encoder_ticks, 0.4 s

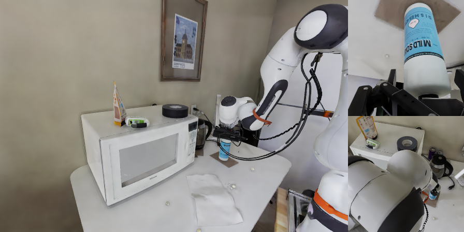R joints -42 11 5 -137 -82 155 117, 431 -356 150, 9 -56 -82, 99 17 0, 89. Camera 193 550 544, 57 -77 -28, -79 -61 4
1572,2175,2107,491,1116,3814,3385,89

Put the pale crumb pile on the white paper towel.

1574,2013,2137,427,1548,3784,2995,89
